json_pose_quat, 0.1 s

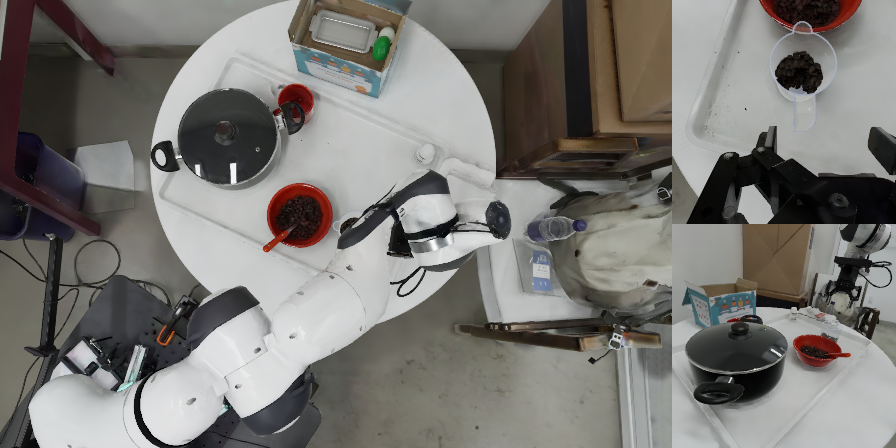R 633 -216 144, -17 42 -89, 91 41 2, 83. Camera 413 -203 1358, 12 8 -99, 55 -83 0
{"arm": {"position": [0.633, -0.216, 0.144], "rotation": [0.190, -0.528, -0.817, -0.134], "gripper": 0.083}}

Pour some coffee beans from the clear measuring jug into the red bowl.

{"arm": {"position": [0.629, -0.222, 0.176], "rotation": [0.190, -0.526, -0.820, -0.124], "gripper": 0.088}}
